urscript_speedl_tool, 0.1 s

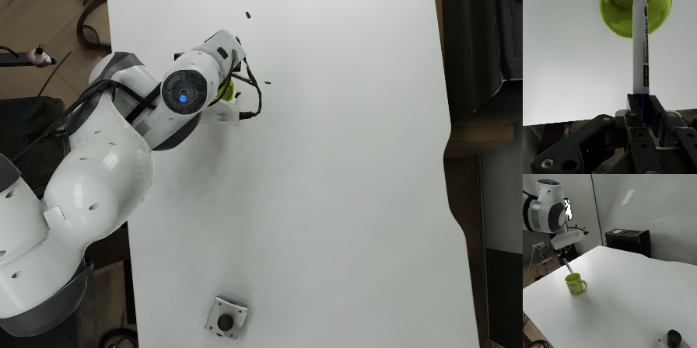R -116 1205 327, 4 91 41, -100 1 8, 15. Camera 1421, -1 100 7, 100 1 0

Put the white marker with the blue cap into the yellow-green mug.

speedl(in_tool([0.105, -0.007, 0.080, 0.00, -0.37, -0.04]), a=5)
rq_move(255)
